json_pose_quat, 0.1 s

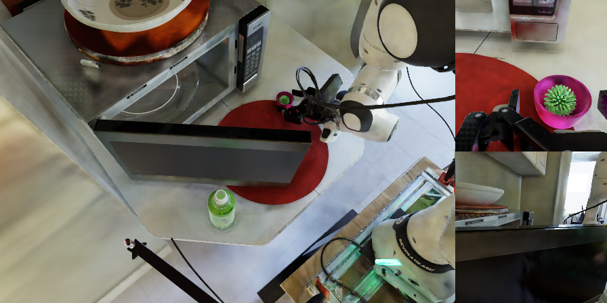R 522 -121 32, 90 16 -40, 17 -99 0, 85. Camera 191 410 826, 34 -29 -89, -64 -77 0
{"arm": {"position": [0.522, -0.121, 0.032], "rotation": [0.046, -0.834, -0.073, -0.545], "gripper": 0.085}}

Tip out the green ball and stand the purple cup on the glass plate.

{"arm": {"position": [0.523, -0.124, 0.030], "rotation": [0.045, -0.836, -0.073, -0.541], "gripper": 0.084}}
